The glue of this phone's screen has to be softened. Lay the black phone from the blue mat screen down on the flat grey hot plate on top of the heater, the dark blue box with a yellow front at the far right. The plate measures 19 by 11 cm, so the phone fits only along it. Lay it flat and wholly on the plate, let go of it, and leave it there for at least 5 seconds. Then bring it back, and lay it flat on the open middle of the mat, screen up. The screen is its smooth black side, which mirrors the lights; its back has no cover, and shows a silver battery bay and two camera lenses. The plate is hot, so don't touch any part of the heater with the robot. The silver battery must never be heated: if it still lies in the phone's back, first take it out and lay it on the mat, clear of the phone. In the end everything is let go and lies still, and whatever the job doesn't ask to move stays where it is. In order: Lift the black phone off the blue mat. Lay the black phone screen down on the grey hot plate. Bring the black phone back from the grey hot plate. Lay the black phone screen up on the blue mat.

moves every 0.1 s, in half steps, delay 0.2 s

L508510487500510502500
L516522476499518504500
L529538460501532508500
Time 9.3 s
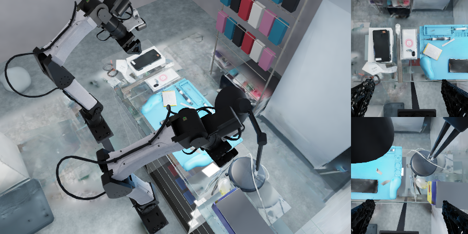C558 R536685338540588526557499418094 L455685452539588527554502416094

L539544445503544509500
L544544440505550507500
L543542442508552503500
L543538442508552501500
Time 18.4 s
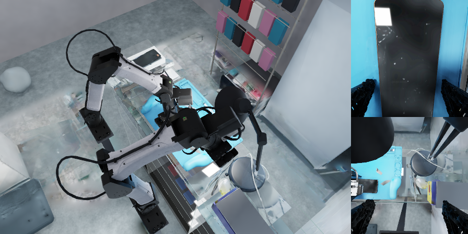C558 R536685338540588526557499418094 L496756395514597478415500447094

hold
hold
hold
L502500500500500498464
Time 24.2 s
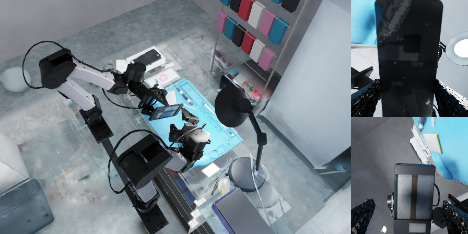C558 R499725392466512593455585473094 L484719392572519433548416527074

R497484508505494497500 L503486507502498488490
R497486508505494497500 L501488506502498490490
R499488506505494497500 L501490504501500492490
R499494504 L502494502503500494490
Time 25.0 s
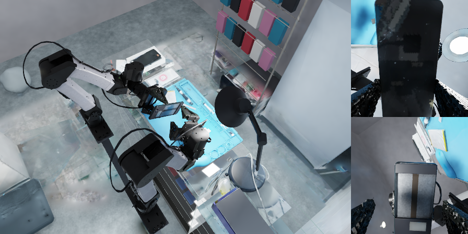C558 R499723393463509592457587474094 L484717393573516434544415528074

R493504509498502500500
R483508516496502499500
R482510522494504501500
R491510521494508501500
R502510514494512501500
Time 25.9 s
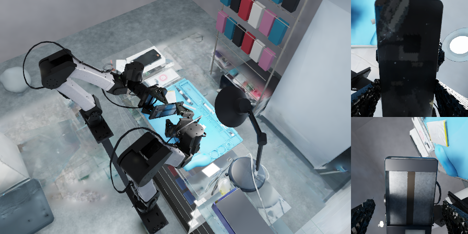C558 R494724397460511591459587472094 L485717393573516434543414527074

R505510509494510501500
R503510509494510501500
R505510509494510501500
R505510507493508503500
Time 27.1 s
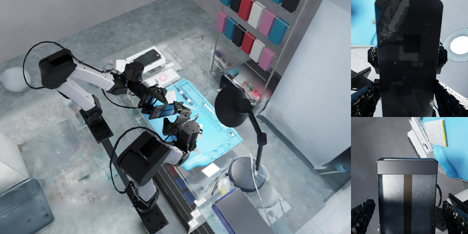C558 R492725400462513592457585470094 L484717393573516434544414527074

R502500498
hold
hold
hold
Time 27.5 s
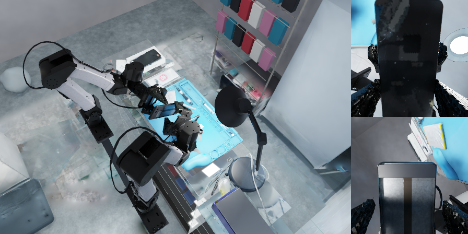C558 R493726400464514592456585470094 L484717393573516434544414527074

R500500498500500498464
R498500498500500498464
R500500498500500498480
R498500498500500500484
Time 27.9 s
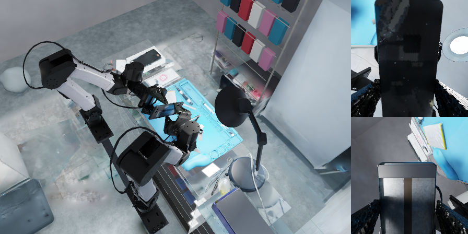C558 R493726400464514592456585470076 L484717393573516434544414528074

R498500498500500500484
R498500498500500500484
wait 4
L502498500500500500520
L502498500500500500520
L502498502500500500516
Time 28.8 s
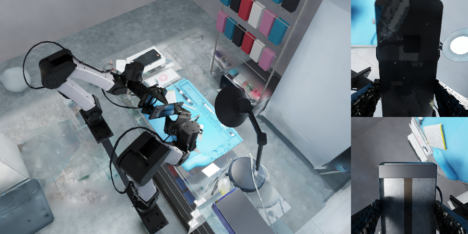C558 R493726400464514592456585470074 L484717393573516434544414528076

hold
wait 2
R508494485499508496490 L499498508
R517490470495516493490 L496496514498500498500
R528484448489528490490 L490494525
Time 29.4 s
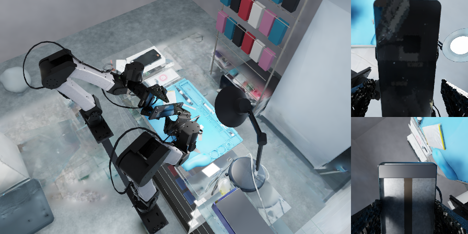C558 R493726399465515592456584470074 L484717393573516434544414528093

R545486432483538489490 L485492528495502495500
R537504447483532493490 L485492516495504495500
R537516445476532498490 L482490511495508495500
R538526439469534501490 L480488513495508493500
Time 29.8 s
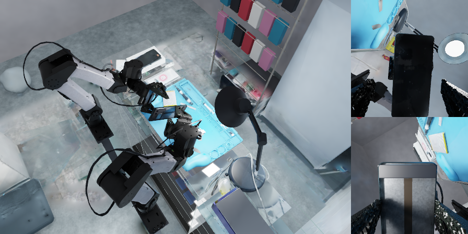C558 R496719392478516596459588476074 L484717398576515437542414530093

R533522446474530500490 L482490511495508495500
R534512440474530498490 L483492507497508495500
R536510437470532499490 L484492501497510493500
R535504447476526498490 L486492502499508494500
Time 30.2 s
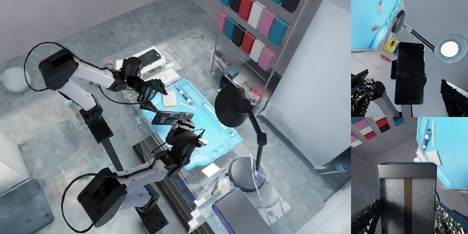C558 R501719383495526597457587475074 L483717401577513437541415532093

R537486443477526494490 L488492498499508496500
R540486435472528496490 L489492494499508496500
R535486445476524496490 L491494495499508496500
R534484440472522496490 L491494495499506496500
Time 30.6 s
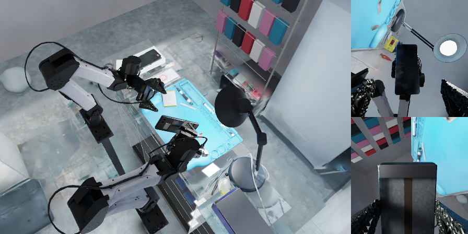C558 R506720373510537592454584472074 L482716402576512436541414532093

R533490434470524499490 L493494495499506496500
R531488442474520500490 L493494495
R532486438472520500490 L494498497
R533488432467520501490 L496500497
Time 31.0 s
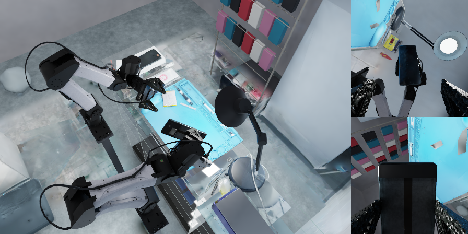C558 R513718363524548584451581468074 L482716402575511435540414531093

R529490444473516502490
R532492440469516503490 L498504498
R535502435464518509490 L498504500
R531498442470516508490 L498506500
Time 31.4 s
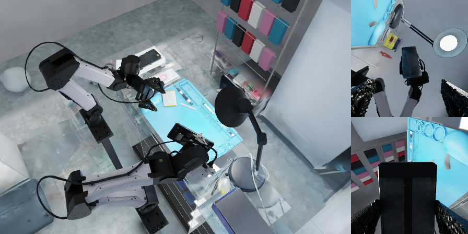C558 R518715353535557574449578464074 L481715402574510434538413530093

R536496439469516507490 L498506500
R537500431464516509490 L498506500
R533496444470512508490 L498506500
R536496439467512507490 L498506500
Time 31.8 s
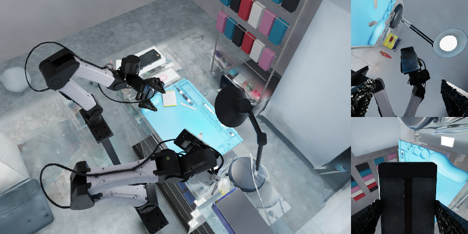C558 R523716344539569561442569458074 L481715402574510434539413531093

R537502433462514512490 L500504500
R533500442470512510490
R538502437466512511490
R539506431461514514490
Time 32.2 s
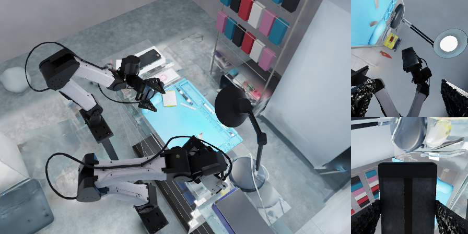C558 R529715335540579545436560452074 L481715402574510434539414531093

R533502442468512511490
R537504435466512513490
R538506427461512516490
R536504439467510515490
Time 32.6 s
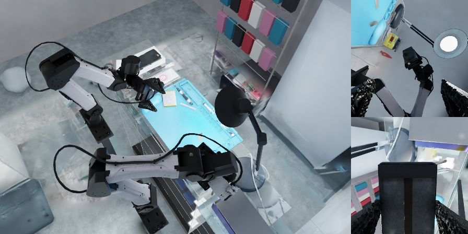C558 R535716326539587530431550448074 L481715402574510434539414531093

R537508433465510517490
R534510424460510520490
R531508434467510517490
R535514429465508519490
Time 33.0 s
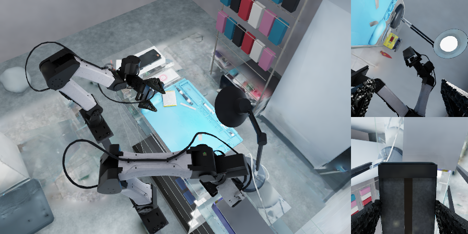C558 R541716318535592514425537445074 L481715402574510434540414531093

R534518422462508522490
R533514428466508521490
R532524428469506519490
R525530433471504520490
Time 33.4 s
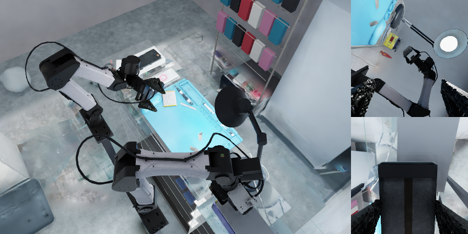C558 R548718309529596498421523443074 L481715402574510434540414531093

R526530435473504518490
R525528443477504517490
R520522452480504513490
R519516458482502511490
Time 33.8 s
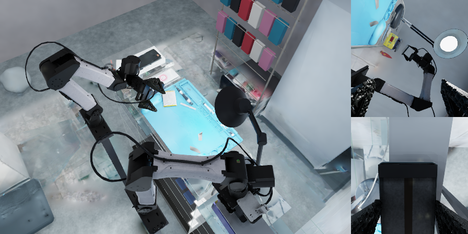C558 R552722301522597487419511443074 L481715402574510434540414531093

R518514462485502508490
R519512467487502508490
R517512466489502506490
R519512469489502506490
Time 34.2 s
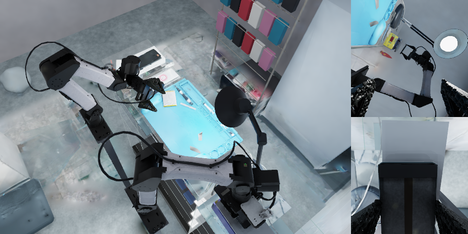C558 R553725297518597481418504443074 L481715402574510434540414531093

R517514468489502506490
R517514470489502506490
R516510474491502507490
R514506478493502505490
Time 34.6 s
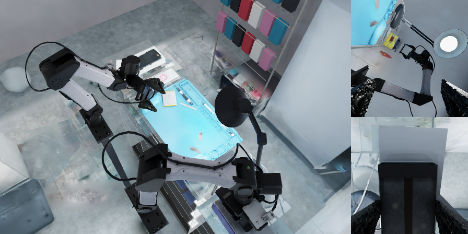C558 R555726294517596479418502443074 L481715402574510434540414531093

R511502481493502505490
R507502483493502505490
R507504483493502505490
R507504483493502505490
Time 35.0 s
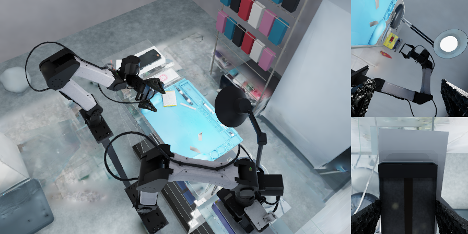C558 R556727294516596478418501443074 L481715402574510434540414531093

R502504484495502505490
R500504490
R497502495
hold
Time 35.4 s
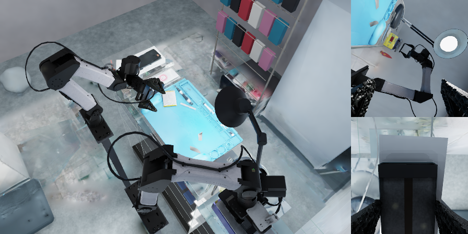C558 R557727292515596476418499443074 L481715402574510434540414531093

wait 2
R501502496
R503504492
R507510483500502502490
R510512477
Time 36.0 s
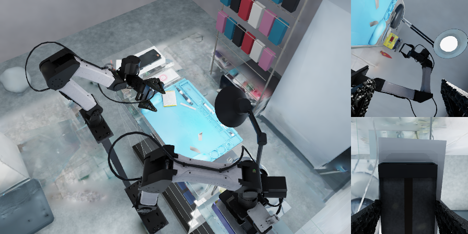C558 R557727291515596475418498443074 L481715402574510434540414531093

R511512480
R515510482500502498490
R514508488
R516508490
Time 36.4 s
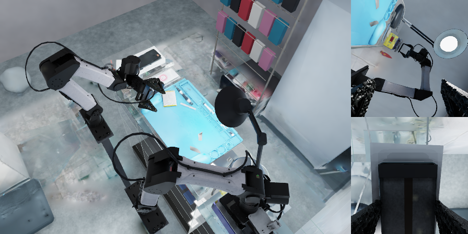C558 R557729288512596475417496445074 L481716402574510434540414531093

R515508492
R515510492
R513510496
R510512498
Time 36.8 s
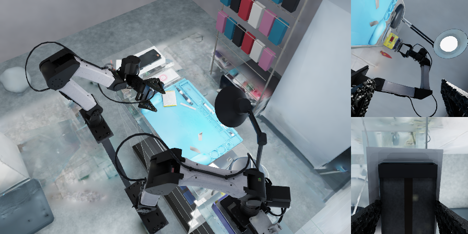C558 R558731286511596474417495445074 L481716402574510434540414531093

R508512501
R506512501
R502514500
R500514502
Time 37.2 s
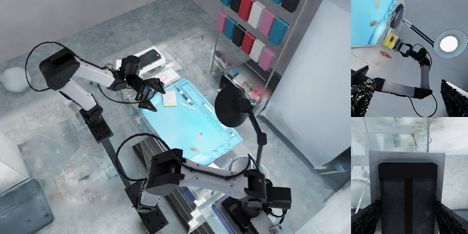C558 R559731285513596474417496445074 L481716402574510434540414531093

R500514502
R498514502
R498510502
R498506502
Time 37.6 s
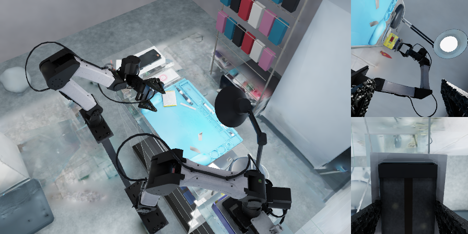C558 R560731285514596474417497445074 L481716402574510434540414531093

R500504502
R499502504
hold
hold
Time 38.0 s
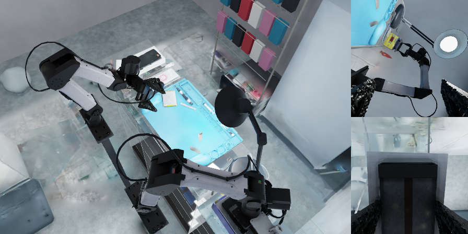C558 R560732285513596474416497445074 L481716402574510434540414531093

hold
R500498502
hold
hold
R500498500500500500520
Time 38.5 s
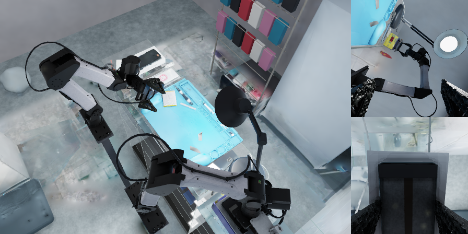C558 R560733285513596475417497445074 L481716402574510434540414531093

R500498500500500500520
R500498500500500500516
hold
hold
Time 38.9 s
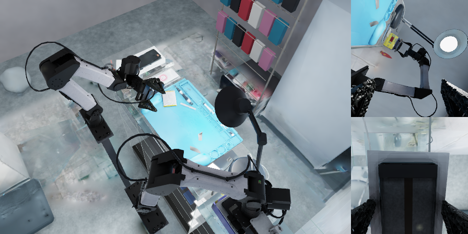C558 R560733286513596475417497445093 L481716402574510434540414531093

hold
hold
hold
hold
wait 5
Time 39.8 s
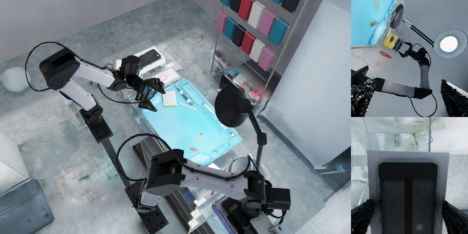C558 R560733286513596475417497445093 L481716402574510434540414531093

hold
hold
hold
hold
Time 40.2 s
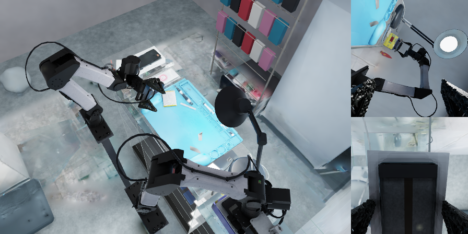C558 R560733286513596475417497445093 L481716402574510434540414531093

hold
hold
hold
hold
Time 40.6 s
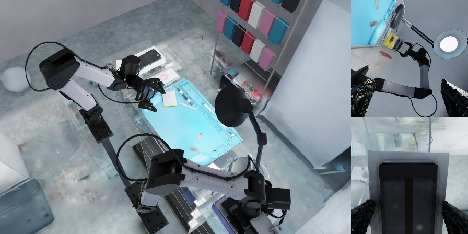C558 R560732286514596475417497445093 L481716402574510434540414531093

hold
hold
hold
hold
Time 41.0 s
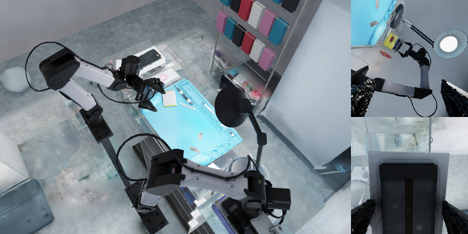C558 R560732286514596475417497445093 L481716402574510434540414531093

hold
hold
hold
hold
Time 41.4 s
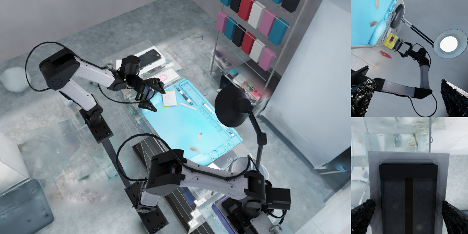C558 R560732286514596475417497445093 L481716402574510434540414531093

hold
hold
hold
hold
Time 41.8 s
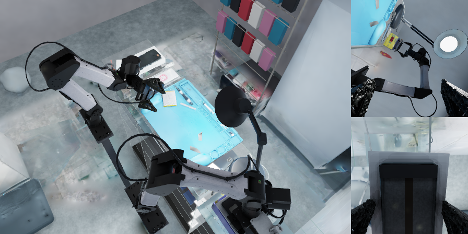C558 R560732286514596475417497445093 L481716402574510434540414531093

hold
hold
hold
hold
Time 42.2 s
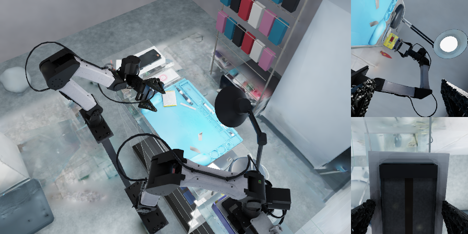C558 R560732286514596475417497445093 L481716402574510434540414531093

hold
hold
hold
hold
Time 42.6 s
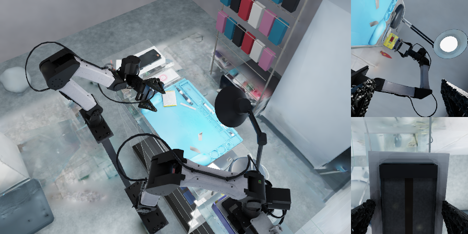C558 R560732286514596475417497445093 L481716402574510434540414531093

hold
hold
hold
hold
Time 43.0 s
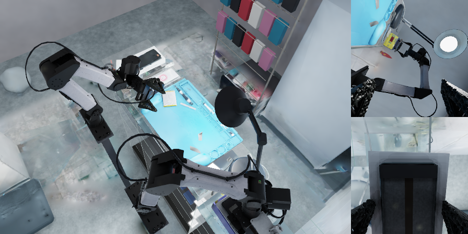C558 R560732286514596475417497445093 L481716402574510434540414531093

hold
hold
hold
hold
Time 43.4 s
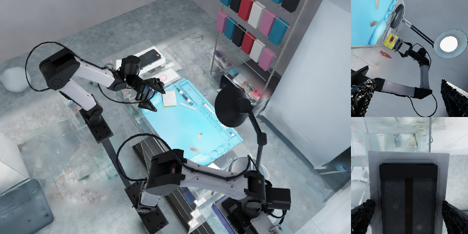C558 R560732286514596475417497445093 L481716402574510434540414531093

hold
hold
hold
hold
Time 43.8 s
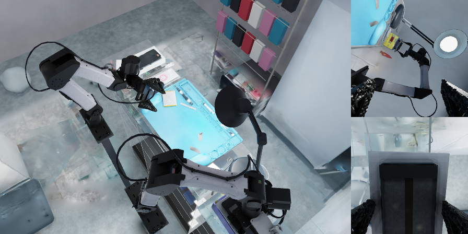C558 R560732286514596475417497445093 L481716402574510434540414531093

hold
hold
hold
hold
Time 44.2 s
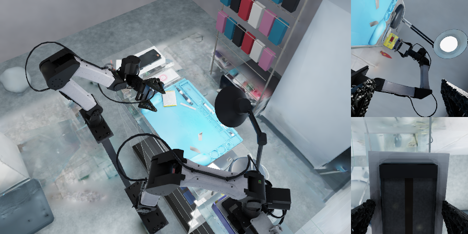C558 R560732286514596475417498445093 L481716402574510434540414531093

hold
hold
hold
R500500500500500500465
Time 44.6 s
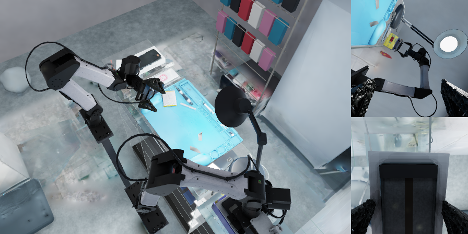C558 R560732286514596475417498445093 L481716402574510434540414531093

R500500500500500500465
R500500500500500500480
R498500500500500500485
R498500500500500500485
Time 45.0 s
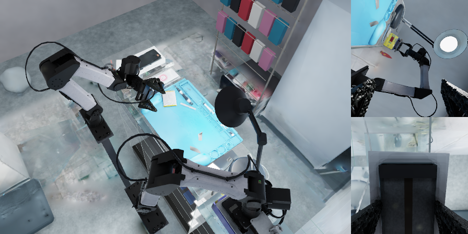C558 R560732286514596475417497445074 L481716402574510434540414531093

R500500500500500500485
R498472502
R497444504
R476420535511498492490
R447416567522496487490
R424436587530494487490
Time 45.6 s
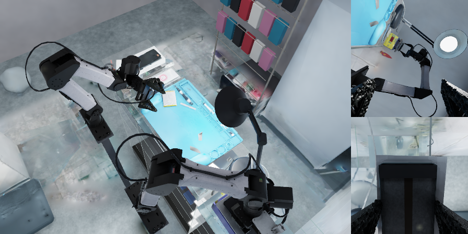C558 R562728286516595475417500445074 L481716402574510434540414531093

R420450597535492483490
R429476590534492487490
R436494587536492489490
R439498590538492488490
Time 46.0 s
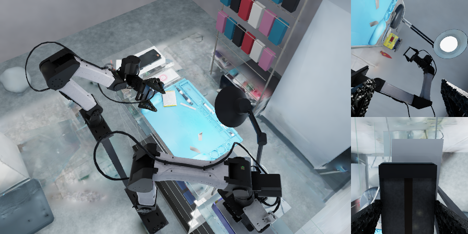C558 R554717295527595487419515443074 L481716402574510434540414531093

R451496579534492487490
R457488582537490482490
R460488587540488478490
R465492580537488482490
